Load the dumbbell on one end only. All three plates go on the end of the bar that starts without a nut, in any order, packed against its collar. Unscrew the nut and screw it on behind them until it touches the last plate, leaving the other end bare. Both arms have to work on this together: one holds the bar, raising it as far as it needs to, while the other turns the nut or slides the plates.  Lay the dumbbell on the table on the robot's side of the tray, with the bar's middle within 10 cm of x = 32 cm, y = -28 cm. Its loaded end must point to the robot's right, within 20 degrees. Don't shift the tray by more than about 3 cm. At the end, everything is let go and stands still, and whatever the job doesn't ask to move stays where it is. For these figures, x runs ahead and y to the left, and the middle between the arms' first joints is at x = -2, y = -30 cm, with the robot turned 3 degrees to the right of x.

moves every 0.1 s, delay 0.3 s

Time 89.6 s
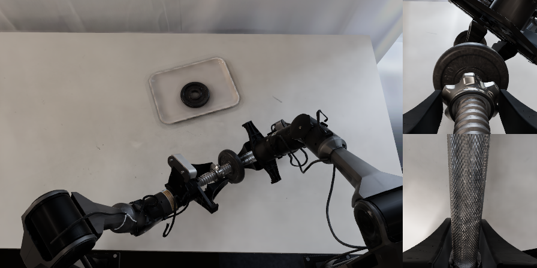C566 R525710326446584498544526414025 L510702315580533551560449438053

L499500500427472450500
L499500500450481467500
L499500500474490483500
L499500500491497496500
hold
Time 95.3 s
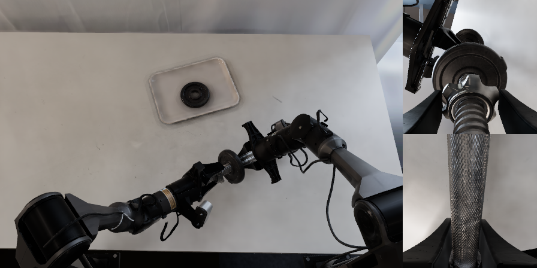C566 R525710326446584498544527414025 L510701315578536551494586449054

L498500500431473452500
L497500499434474455500
L498500499434474454500
L498500499431472452500
L498500500429472451500
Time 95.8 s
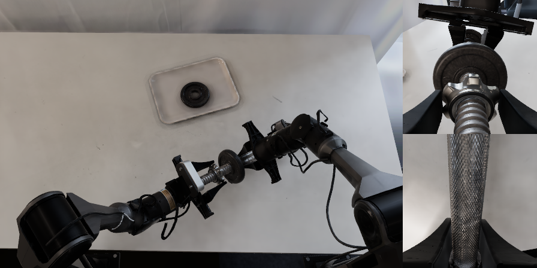C566 R525710326446584498544527414025 L509701315580534550552502415054

L498500500428472450500
L498500500427472450500
L498500500427472451500
L498501500451480467500
L499501500475489483500
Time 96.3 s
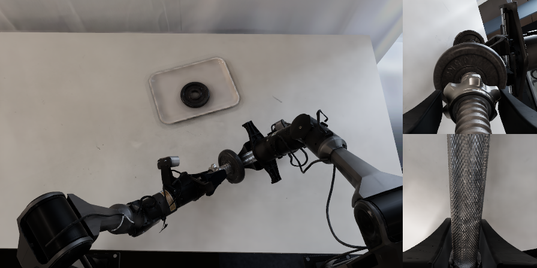C566 R525710326446584499544527414025 L509702315580531551537407498054

L499501500493496495500
hold
hold
L499501501500500500517
L499501500500500500517
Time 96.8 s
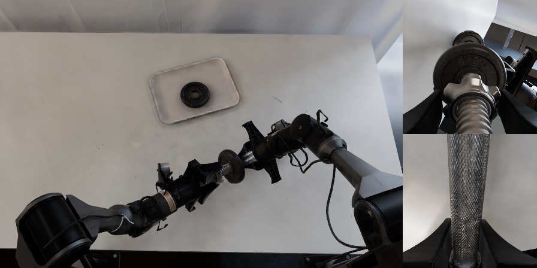C566 R525710326446584498544527414025 L509702314579531553507410542054

L499501500500500500510
hold
hold
hold
L500501500526510518500
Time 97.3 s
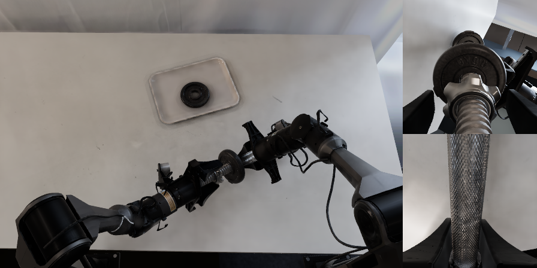C566 R525710326446584498544527414025 L509702314579530553506410543069

L500501500551520536500
L500500500572527549500
L500500499579530554500
L501500499580531555500
L501500499580531555500
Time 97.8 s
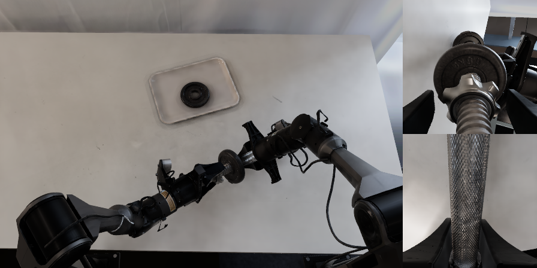C566 R525710326446584498544527414025 L508702315580531552530405511069

L501501499580531555500
L502500498580532556500
L502500498580532556500
L501500498580532556500
L501499499580532555500
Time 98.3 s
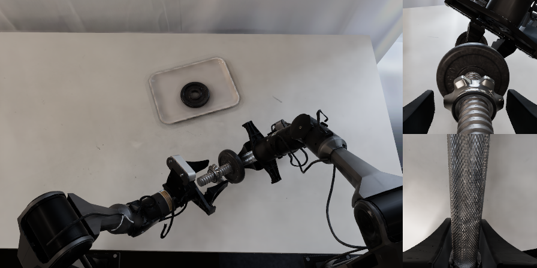C566 R525710326446584498544527414025 L508701315579533551553505415069

L502498499580532555500
L502498499580531554500
L502498500580531554500
L502497501554521537500
L502497501528511519500
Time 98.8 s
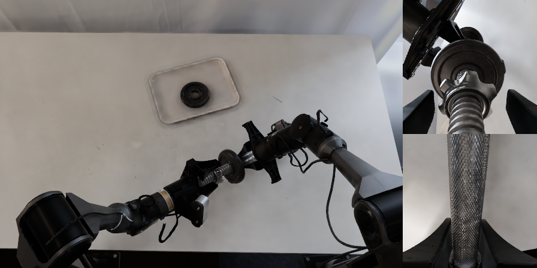C566 R525710326446584498544527414025 L508702314577535552474593475069

L502497501509503506500
L502496501
L502496501
L503496500
L503497500
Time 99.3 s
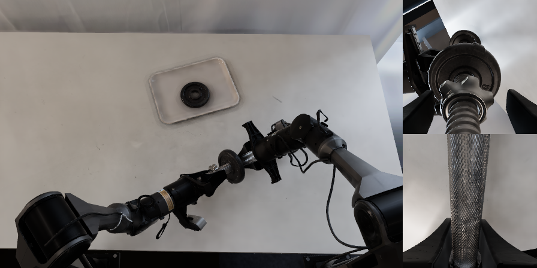C566 R525710326446584498544527414025 L508702314577535554446580525069

L502498500
hold
hold
hold
L500500500500500500495
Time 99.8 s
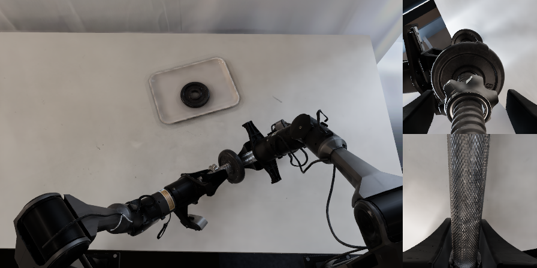C566 R525710326446584498544527414025 L509701314577535554446580525069

L500500500500500500495
L500500500500500500492
L500500500500500500492
L500500500500500500492
L500500500500500500492
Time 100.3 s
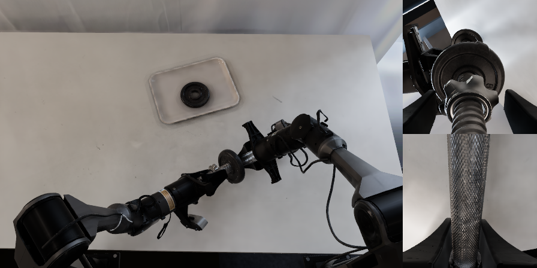C566 R525710326446584498544527414025 L509701314577535554446580525063

L499500501500500500492
L499501501499500500492
L499501501499500500495
L500501500499500500495
L499500499480493486506
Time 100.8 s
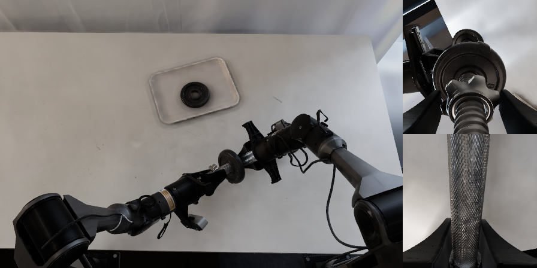C566 R525710326446584498544527414025 L509701314577534554446580525055

L499500499460485473500
L499500499442478460500
L499500499433475454500
L499500499429473451500
L499501499427472450500
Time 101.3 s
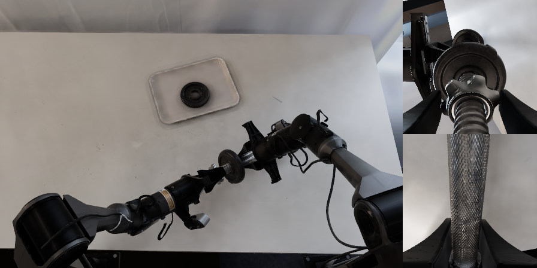C566 R526710326446584498544527414025 L509701314577535553465593489055

L500501499427472449500
L499501500427472449500
L498500500431473452500
L497500499434474455500
L498501499433474454500
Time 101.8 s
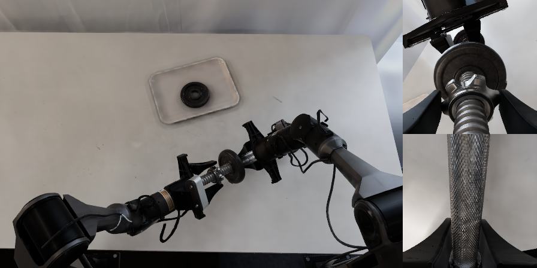C566 R526710326446584498544527414025 L509701314579535550538536415055

L498501499431473452500
L498501499428472451500
L498501500428471450500
L499501500427471450500
L499500500427472451500
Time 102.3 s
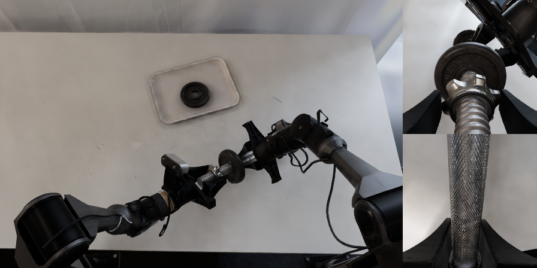C566 R526710326446584499544527414025 L508701314580532550556430455055

L499501500451481467500
L499501500475490483500
L499500500493497495500
hold
hold
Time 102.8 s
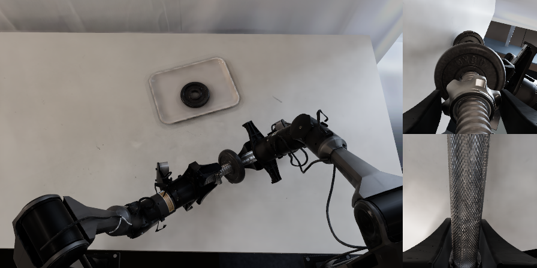C566 R526710326446584499544527414025 L508701314579531553508409541055

hold
L500501500500500500515
L500500500500500500515
L500500500500500500509
hold
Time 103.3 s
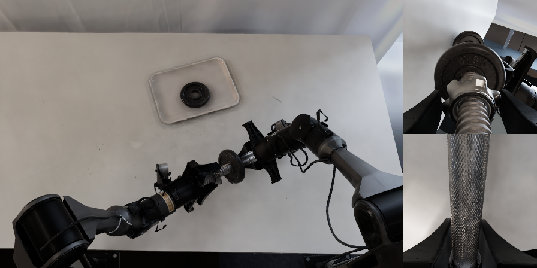C566 R526710326446584499544527414025 L508701314579531553507410542060

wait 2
L500500500526510518500
L500500500552519535500
L500500500572527549500
L500500500579530553500
L500501499580531555500
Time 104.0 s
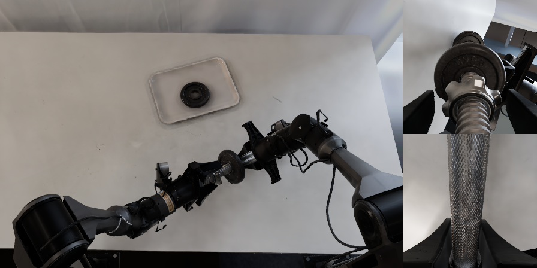C566 R525710326446584498544527414025 L508701314579531552523405521069

L500502498580531555500
L500502498580531555500
L500502498580532555500
L501501498580532555500
L501501497580532556500
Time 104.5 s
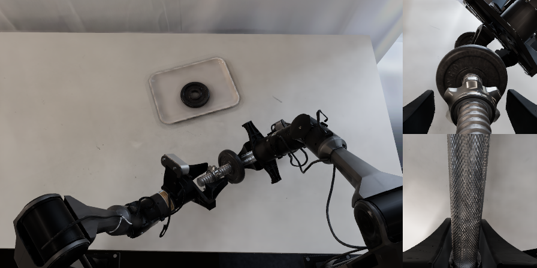C566 R525710326446584498544527414025 L508701315579533551559479422069

L501502497580532556500
L501502498580531556500
L501500498580532555500
L501499499580532554500
L501498498554522537500
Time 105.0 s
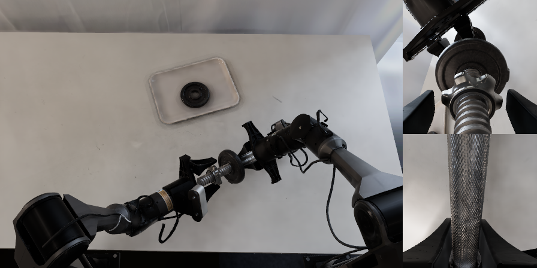C566 R525710326446584498544527414025 L508701315577535553492588453069

L502498498528512519500
L502498499509504506500
L502498500
L502498500
L502499499
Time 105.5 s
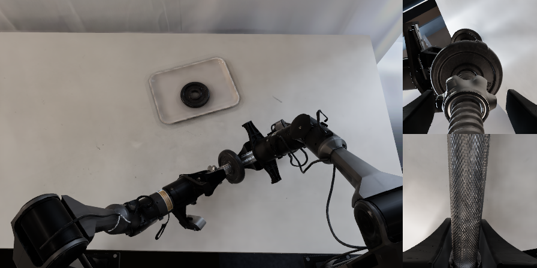C566 R525710326446584498544527414025 L508701314577535554447581524069

L501499500
L501498499
L501499500
hold
hold
hold
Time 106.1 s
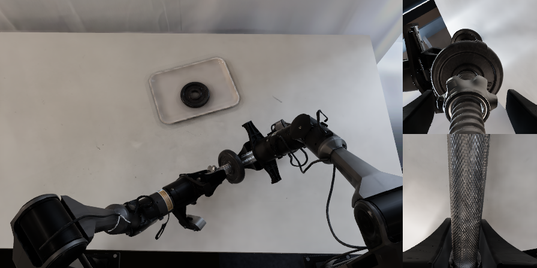C566 R525710326446584498544527414025 L508701314577535554446581525069

hold
L500500499500500500495
L500500499500500500495
L500500500500500500492
L500500500500500500492
L500500500500500500492
L499500500500500500492
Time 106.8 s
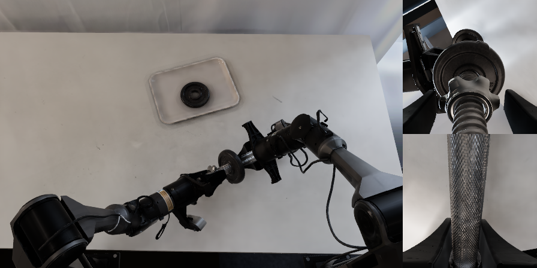C566 R525710326446584498544527414025 L508701314577534553447581525063

L500500500500500500492
L499501501500500500492
L499501501500500500495
L499501500500500500495
L499500499480492487506
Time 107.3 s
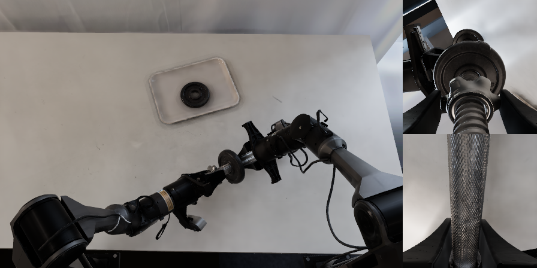C566 R525710326446584498544527414025 L508701314577534553447581525055

L499500498460485473500
L499500499441477460500
L498500500432474454500
L499500499428473451500
L499500500427472449500
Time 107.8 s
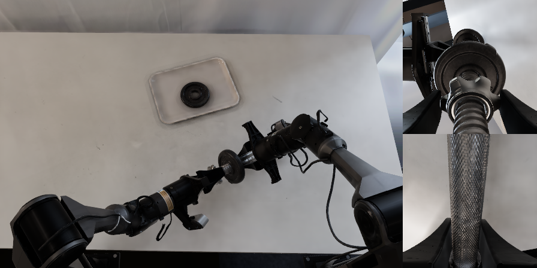C566 R525710326446584498544527414025 L508701314577535553459591499055

L499500499427472449500
L499500500427472449500
L499500499430473452500
L498500499434474454500
L498500499433474454500
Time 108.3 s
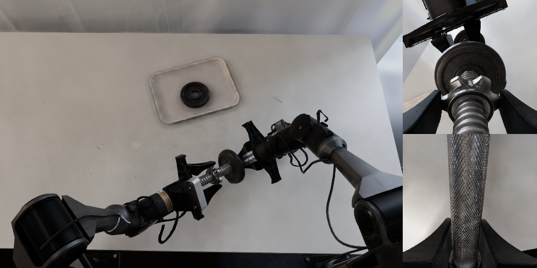C566 R525710326446584498544527414025 L508701314579535550538537415055

L498500499430473452500
L499500499428472450500
L499500499427471450500
L498500500427471450500
L499500500427472450500
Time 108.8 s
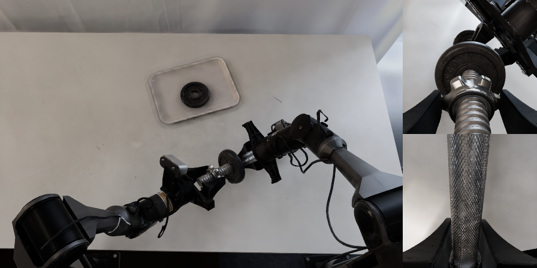C566 R525710326446584498544527414025 L507701314580532551556431455055

L499500500450481466500
L499500500473490482500
L499501500491496495500
hold
hold
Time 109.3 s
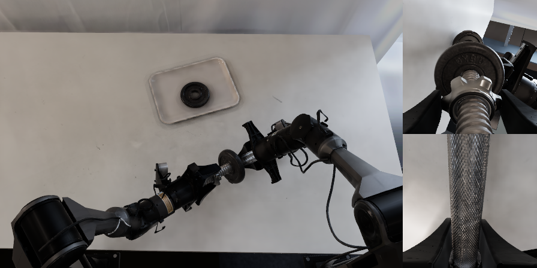C566 R526710326446584498544527414025 L507701313579530553508409541056

hold
L499500500500500500515
L499500500500500500515
L500500500500500500509
hold
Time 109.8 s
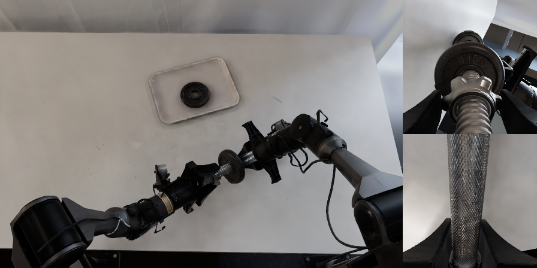C566 R525710326446584498544527414025 L507701313579531553507410542060

hold
hold
L500499500526510518500
L500499500552520535500
L500499500572527549500
L500499500579530553500
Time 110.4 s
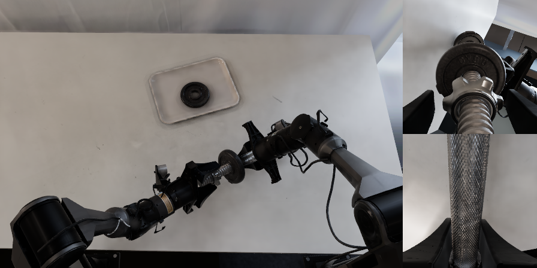C566 R525710326446584498544527414025 L507701313579531553511408538069

L500499500580531554500
L500500500580531555500
L500502499580531555500
L500502498580532556500
L501502498580532556500
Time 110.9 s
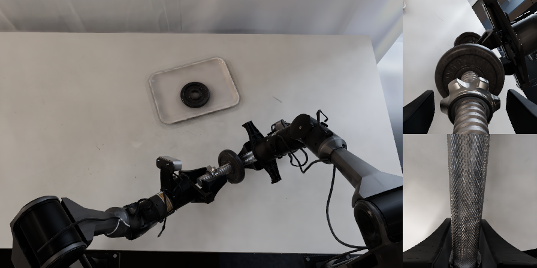C566 R525710326446584498544527414025 L507700314579532552561453436069

L501503498580532556500
L501502498580531555500
L501502499579531555500
L500501499579531555500
L500501499579531555500
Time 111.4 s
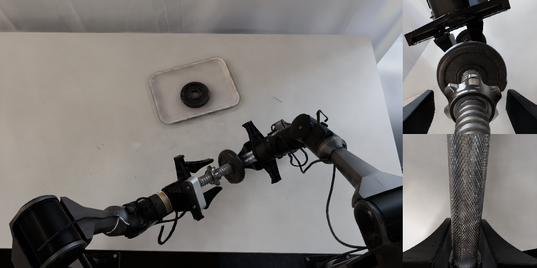C566 R525710326446584498544527414025 L507700314578535552510575435069

L501500499554521537500
L502500499529512520500
L501499500509504506500
hold
hold
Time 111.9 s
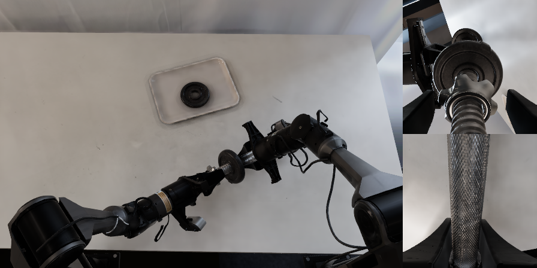C566 R525710326446584498544527414025 L507701313577535554449584519069

hold
L501499500500501500495
L501499500500501500495
L501499500500500500492
L501500500500500500492
L501500500500500500492
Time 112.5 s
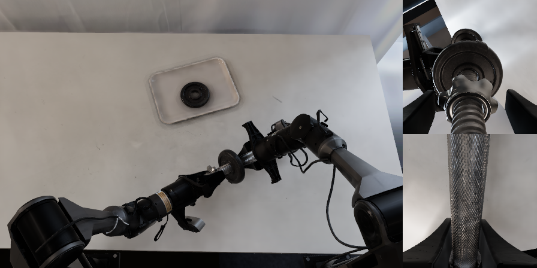C566 R525710326446584498544527414025 L507701313577535554446581525065

L500500501500500500492
L500500500500500500492
L500501500500500500492
L500501500500500500495
L500500500500500500495
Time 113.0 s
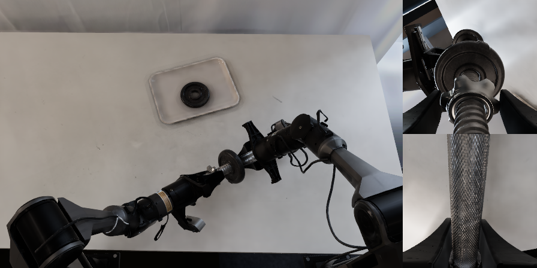C566 R525710326446584498544527414025 L508700313577535553447581525055

L499500500480492486506
L498500499460485473500
L498500500441478460500
L499500499433475454500
L499500499429473451500
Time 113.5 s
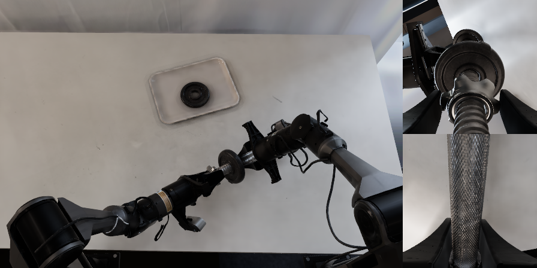C566 R525710326446584498544527414025 L507700313577535553455589507055

L499500499427472450500
L499500499427472449500
L499500500427471449500
L498500499430473452500
L498500499434474454500
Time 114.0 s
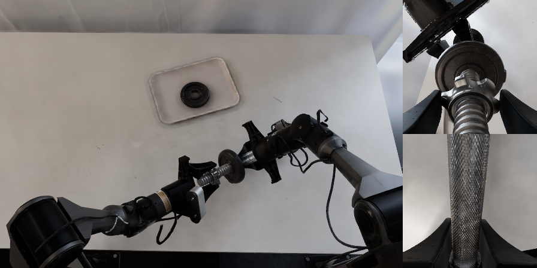C566 R526710326446584499544527414025 L507700314579535550524557422055

L498500499433474454500
L498500499431473452500
L498501499428472450500
L498501499427472450500
L499500499427472450500
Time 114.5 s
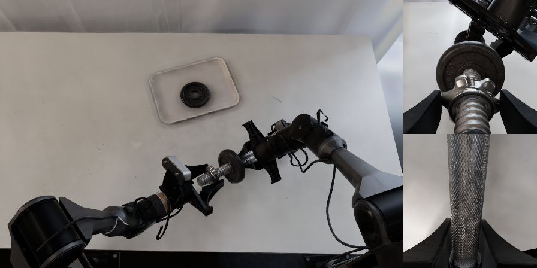C566 R526710326446584499544527414025 L507700313580533550560449438055

L499501499427472450500
L499501499450481467500
L499500500474489483500
L499501500492496495500
hold
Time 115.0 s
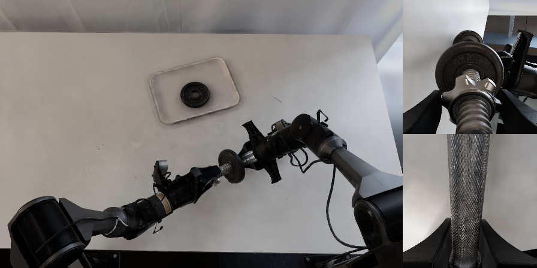C566 R526710326446584499544527414025 L507701313580530552512407536056

hold
L499500500499500500515
L499500500500500500515
L499501500500500500509
hold
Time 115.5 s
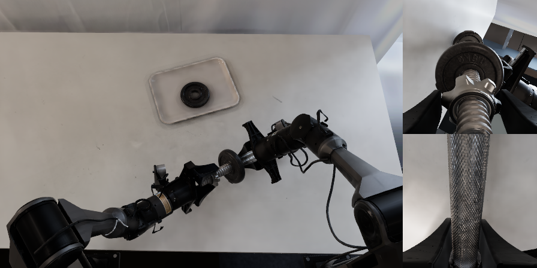C566 R526710326446584499544527414025 L506701313579531553507410542060

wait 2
L500500499526510518500
L500500499552520535500
L500500499572527549500
L500500500578530553500
L500502499580530555500
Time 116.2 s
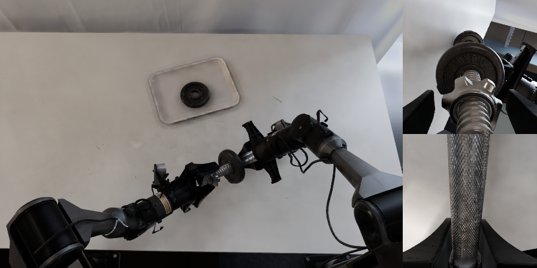C566 R525710326446584498544527414025 L506701313580531552523405521069

L500502498580531555500
L500502498580531556500
L500502498580531556500
L500503498580531556500
L500503498579531555500
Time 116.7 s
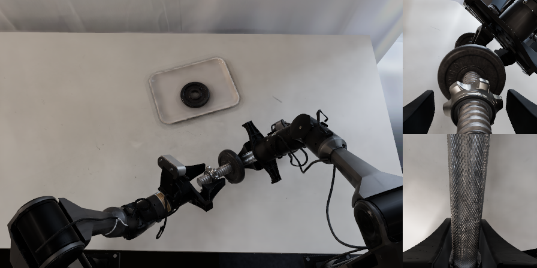C566 R525710326446584498544527414025 L506700314580532551559479422069

L501503498579531556500
L501503498579531556500
L500502498579531556500
L501500499579531555500
L501499499553521537500
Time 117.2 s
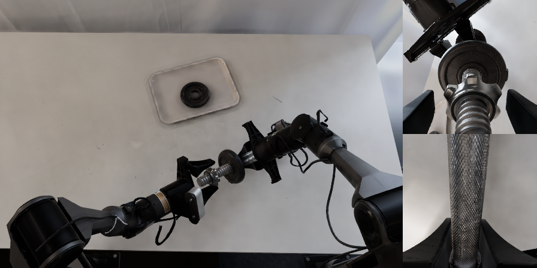C566 R525710326446584498544527414025 L506700313578534552501583444069

L501499500528511519500
L502499500509504506500
L502498500
L502498500
L502498500
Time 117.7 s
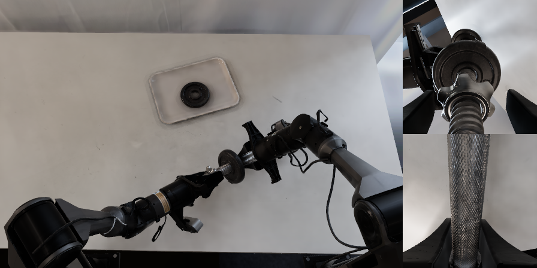C566 R525710326446584498544527414025 L506701313577535554446581525069

hold
hold
hold
hold
L500500500499500499495
